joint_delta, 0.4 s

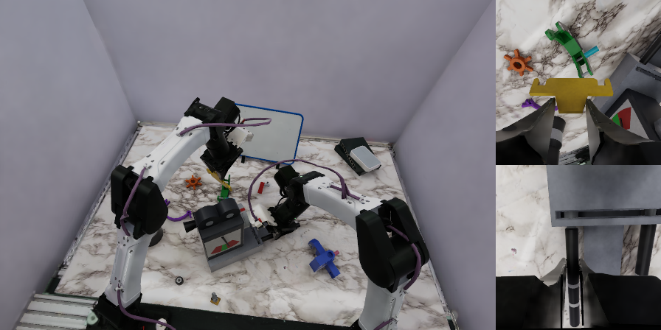R joints 30 112 78 -55 -34 -88, 272 -68 50, -28 48 -83, 88 48 -1, 15. L joints -24 126 128 -76 5 12, 411 122 162, 22 -17 -96, -60 -80 0, 37. Camera -77 5 810, 63 4 -78, 9 -100 3

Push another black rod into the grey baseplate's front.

R500500500500500500486 L500500500500500500484
